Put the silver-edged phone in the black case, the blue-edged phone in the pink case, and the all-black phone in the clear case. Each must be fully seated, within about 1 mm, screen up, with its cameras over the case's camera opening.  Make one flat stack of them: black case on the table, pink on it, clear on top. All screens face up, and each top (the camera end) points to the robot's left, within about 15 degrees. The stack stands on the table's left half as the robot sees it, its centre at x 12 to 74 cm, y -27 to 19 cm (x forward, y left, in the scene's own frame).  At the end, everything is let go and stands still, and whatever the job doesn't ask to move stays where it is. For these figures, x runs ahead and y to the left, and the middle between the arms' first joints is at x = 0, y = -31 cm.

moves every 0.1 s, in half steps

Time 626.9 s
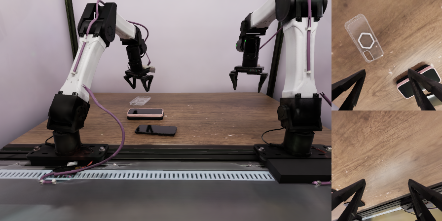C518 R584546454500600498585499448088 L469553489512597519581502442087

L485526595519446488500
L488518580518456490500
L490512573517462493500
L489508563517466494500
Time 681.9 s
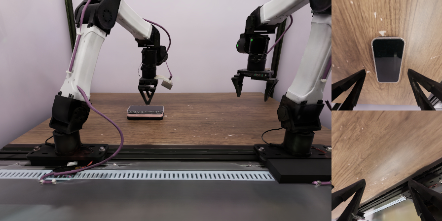C518 R577546423500600499576499435088 L482555453496600502498502400087

L482444495
L486466494
L493480498
L499482503
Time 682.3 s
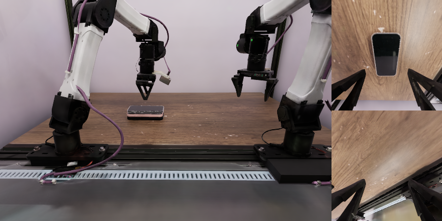C518 R577546423500600499576499435088 L480552452495600500499500400087

L500482506
L502482506
L502484506
L501488504
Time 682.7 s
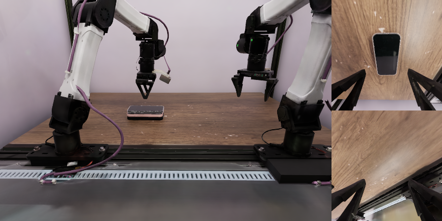C518 R577546423500600499576499435088 L480551452496600501498501400087

L501492502
L501496502
hold
hold
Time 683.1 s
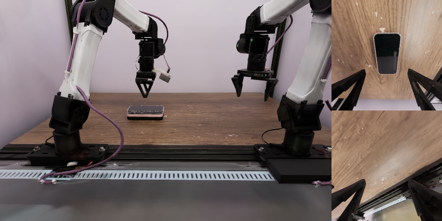C518 R577546423500600499576499435088 L480550452496600502498502400087

hold
hold
hold
hold
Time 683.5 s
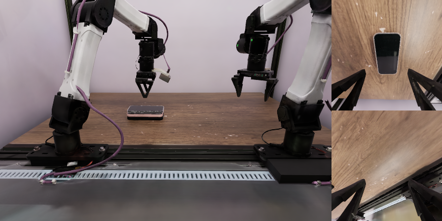C518 R577546423500600499576499435088 L480550452496600502498502400087

hold
hold
hold
hold
